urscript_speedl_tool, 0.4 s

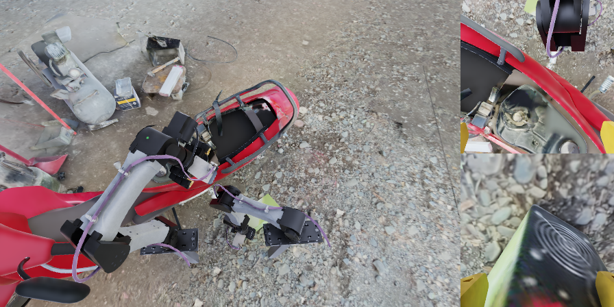R 41 1327 278, 7 100 2, -93 5 35, 76. L -121 634 340, 27 93 23, -47 34 -81, 93. Camera 1467, -2 85 52, 100 3 0

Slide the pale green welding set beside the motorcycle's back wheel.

speedl(in_tool([-0.040, -0.003, 0.004, 0.00, -0.02, 0.05]), a=5) # right
rq_move(49) # right
speedl(in_tool([0.000, 0.000, 0.000, 0.00, 0.00, 0.00]), a=5) # left
rq_move(0) # left
